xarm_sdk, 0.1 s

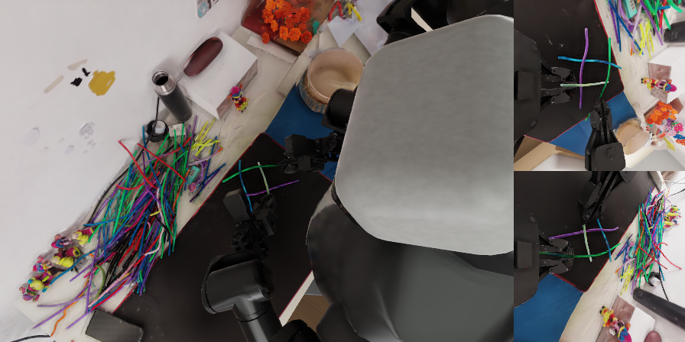R 216 -69 36, 45 32 -83, 58 -81 0, 6. L 189 36 40, 16 -61 -78, -60 -69 41, 5. Camera 175 117 863, 11 -15 -98, -82 -57 0
right.set_servo_cartesian([216.1, -68.5, 36.1, 179.9, -33.6, 35.6])
right.set_gripper_position(51)
left.set_servo_cartesian([188.9, 35.5, 40.3, 152.3, -28.4, -27.2])
left.set_gripper_position(46)

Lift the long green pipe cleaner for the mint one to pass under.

right.set_servo_cartesian([216.1, -68.7, 36.0, 180.0, -33.6, 35.6])
right.set_gripper_position(35)
left.set_servo_cartesian([192.1, 32.9, 39.5, 152.1, -28.9, -27.4])
left.set_gripper_position(0)
